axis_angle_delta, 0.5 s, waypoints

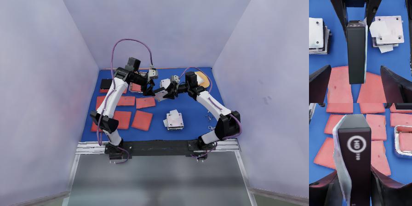R 302 -35 256, 0 98 -20, 100 0 -1, 32. L 304 35 320, 0 -85 -53, -100 0 2, 76. Camera -140 45 955, 47 -1 -88, -4 -100 0

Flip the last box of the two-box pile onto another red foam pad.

right position: 0.5 2.7 3.3; rotation: 0.70 -0.71 -0.02 7.2; gripper: 1.6
left position: -0.2 -1.3 -0.4; rotation: 0.67 -0.74 0.08 7.0; gripper: 3.6
